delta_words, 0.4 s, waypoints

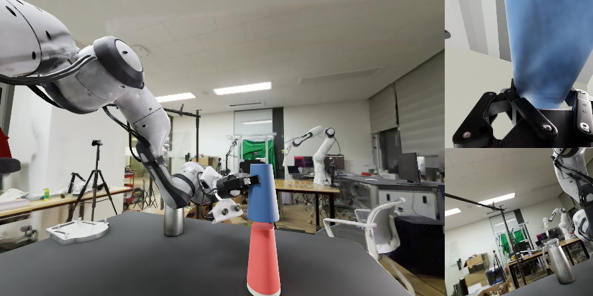R 118 48 458, 68 -27 -68, 71 1 70, 66. Camera 340, 0 -8 100, 100 -1 0

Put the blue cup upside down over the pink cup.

R down 96 tipaway 1 tipleft 1 close 40
